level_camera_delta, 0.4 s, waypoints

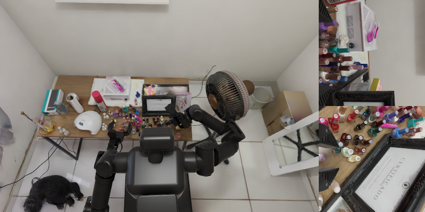R 70 1234 570, -34 87 37, 73 -1 69, 38. L -268 1236 565, 10 29 95, 99 3 -11, 108. Camera 1361, 0 87 49, 100 0 0

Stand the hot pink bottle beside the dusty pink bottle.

R450504434499493501501
